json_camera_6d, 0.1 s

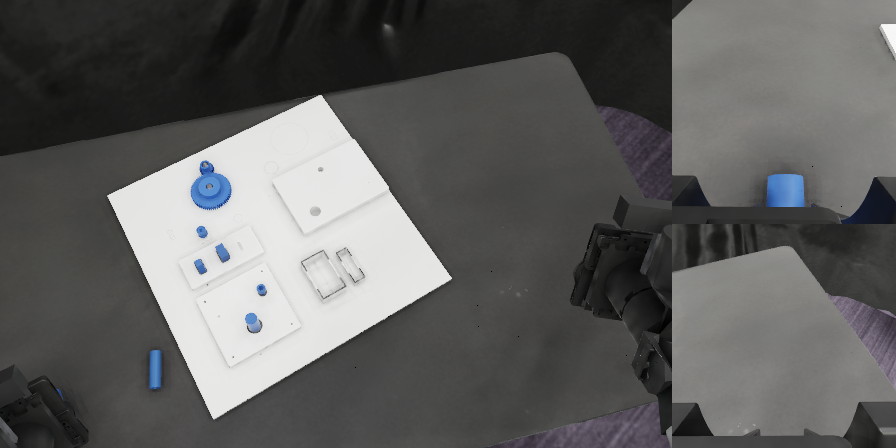R 318 65 687, 11 -41 90, 99 13 -6, 37. L -364 250 715, -37 -34 86, 88 -43 21, 44. Camera 780, 1 -42 -91
{"right": {"position": [0.318, 0.065, 0.687], "rotation": [0.096, -0.900, -0.425, 0.989, 0.135, -0.062], "gripper": 0.037}, "left": {"position": [-0.364, 0.250, 0.715], "rotation": [-0.304, -0.834, -0.460, 0.877, -0.434, 0.206], "gripper": 0.044}}

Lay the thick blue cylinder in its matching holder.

{"right": {"position": [0.318, 0.065, 0.688], "rotation": [0.096, -0.900, -0.426, 0.989, 0.135, -0.062], "gripper": 0.038}, "left": {"position": [-0.364, 0.250, 0.715], "rotation": [-0.304, -0.834, -0.460, 0.877, -0.434, 0.206], "gripper": 0.024}}
